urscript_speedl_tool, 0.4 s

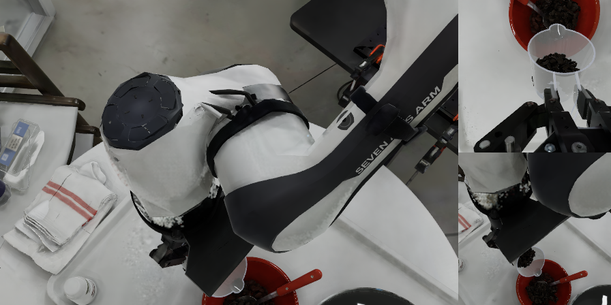R -44 638 152, 8 99 -9, -67 -1 -74, 25. Camera 831, 0 90 43, 100 0 0

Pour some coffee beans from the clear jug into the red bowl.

speedl(in_tool([-0.071, -0.052, -0.042, -0.09, 0.65, 0.26]), a=5)
rq_move(255)
